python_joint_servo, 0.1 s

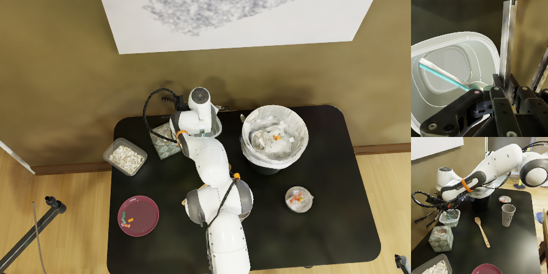R joints 11 63 -3 -56 4 141 86, 859 142 152, 34 7 -94, 92 17 35, 13. Camera -23 97 1602, 46 0 -89, 0 -100 0
arm.servo_j([0.189, 1.105, -0.050, -0.985, 0.066, 2.452, 1.502])
arm.gripper.move(0.013)

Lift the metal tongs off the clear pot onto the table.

arm.servo_j([0.194, 0.855, -0.039, -1.386, 0.064, 2.578, 1.454])
arm.gripper.move(0.000)
